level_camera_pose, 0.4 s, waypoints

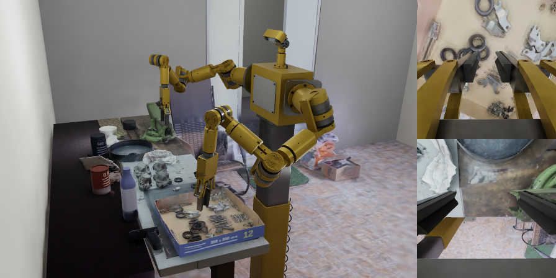R -261 703 2179, -3 100 -4, -34 3 94, 91. L -22 777 1356, -10 99 7, 58 0 82, 29. Camera 869, 0 34 94, 100 0 0
R435676795497600496466503594091 L494694589490599507558500582029

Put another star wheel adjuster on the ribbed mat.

R435675795497600496466503594091 L506697562493600503554501584027
